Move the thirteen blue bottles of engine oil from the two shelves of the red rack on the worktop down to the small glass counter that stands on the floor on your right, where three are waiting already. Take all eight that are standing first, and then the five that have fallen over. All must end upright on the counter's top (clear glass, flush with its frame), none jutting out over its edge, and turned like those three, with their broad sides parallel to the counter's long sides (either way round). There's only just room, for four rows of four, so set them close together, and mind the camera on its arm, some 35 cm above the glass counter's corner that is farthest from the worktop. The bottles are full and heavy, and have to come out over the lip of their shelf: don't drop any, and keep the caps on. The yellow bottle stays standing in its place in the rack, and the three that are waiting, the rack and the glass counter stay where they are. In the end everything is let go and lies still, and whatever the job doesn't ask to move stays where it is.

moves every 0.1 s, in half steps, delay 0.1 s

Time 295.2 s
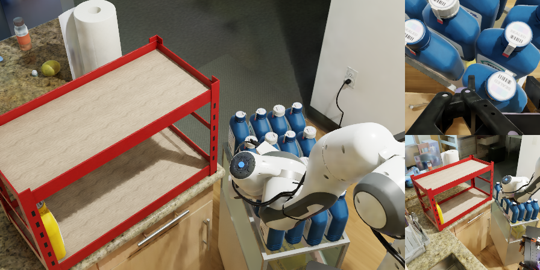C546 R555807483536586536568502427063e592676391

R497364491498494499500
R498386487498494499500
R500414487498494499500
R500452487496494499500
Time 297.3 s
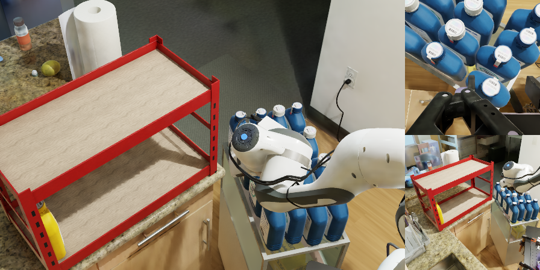C546 R554785482535586536570501429063e605675380

hold
hold
hold
hold
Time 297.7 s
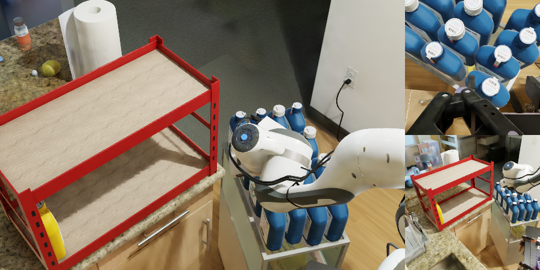C546 R554785482535586536570501429063e605675380

hold
hold
hold
hold
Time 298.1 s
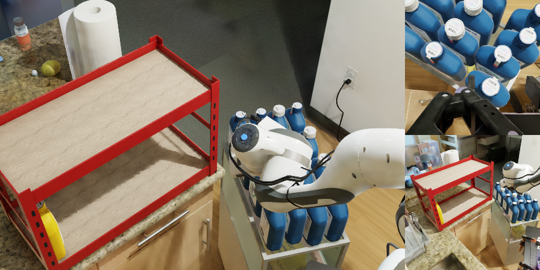C546 R554785482535586536570501429063e605675380

done
